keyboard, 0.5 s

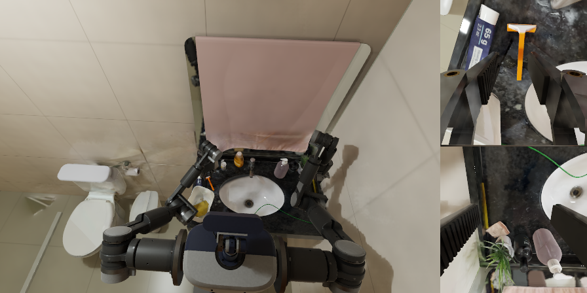R 485 1151 575, 1 100 -3, -100 2 4, 75. L -73 1298 678, -1 100 0, 90 1 43, 33. Camera 1383, 0 82 57, 100 0 0

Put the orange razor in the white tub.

L> d3 f10 s2 x1
